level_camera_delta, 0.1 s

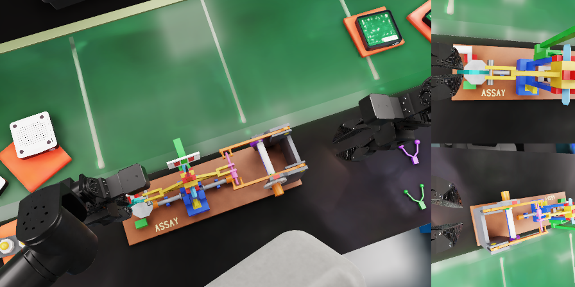R 264 935 275, -49 87 -8, -16 0 99, 23. L -200 1031 162, 24 97 8, 34 0 -94, 6. Camera 1142, 0 96 29, 100 0 0

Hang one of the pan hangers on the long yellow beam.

R500500500500500500501 L502503502500500500494
